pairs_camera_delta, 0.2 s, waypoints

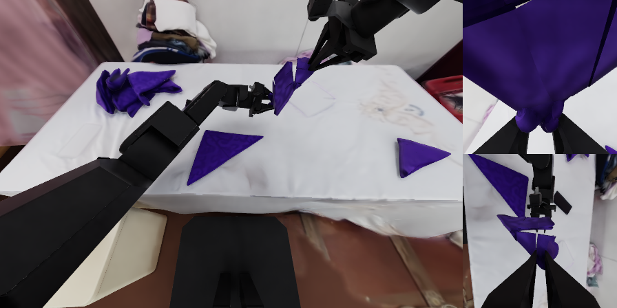R 189 -205 313, -31 15 94, 2 -99 16, 12. L 160 -179 480, 100 8 5, -9 100 4, 27. Base. Camera 450, 0 -50 -87

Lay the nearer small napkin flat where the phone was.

R: position x=-2 y=+0 z=+0 rotation rx=+0.0 ry=-1.6 rz=+0.2 grip=-12 | L: position x=-7 y=+1 z=+2 rotation rx=-0.4 ry=-3.1 rz=+0.8 grip=-27 | base forward=+0 left=+0 turn_left=+0.0
